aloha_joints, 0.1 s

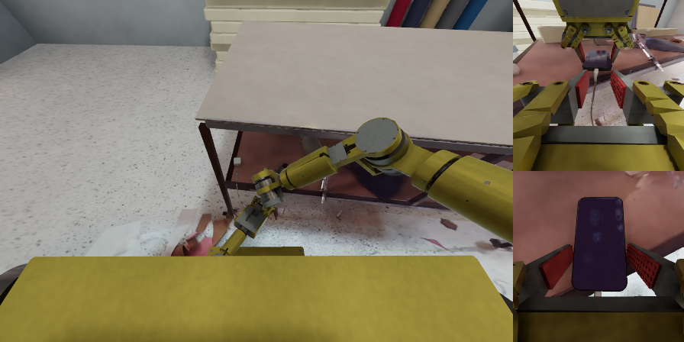R joints -21 112 126 58 63 -65 -39, 515 -126 39, 48 -31 -82, -54 -84 0, 74. L joints -70 -98 150 -77 104 30 -92, 406 -61 56, 80 -52 -29, -55 -84 0, 32. Torso joints 12. Base. Camera 61 -1 770, 56 0 -83, 0 -100 0
[-1.228, -1.708, 2.619, -1.343, 1.824, 0.521, -1.601, 0.38, -0.362, 1.962, 2.195, 1.019, 1.105, -1.130, -0.682, 0.89, 0.012, 0.000, 0.000, 0.000]

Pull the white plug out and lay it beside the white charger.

[-1.228, -1.708, 2.619, -1.343, 1.824, 0.521, -1.601, 0.40, -0.358, 1.959, 2.198, 1.029, 1.104, -1.125, -0.677, 0.39, 0.012, 0.000, 0.000, 0.000]
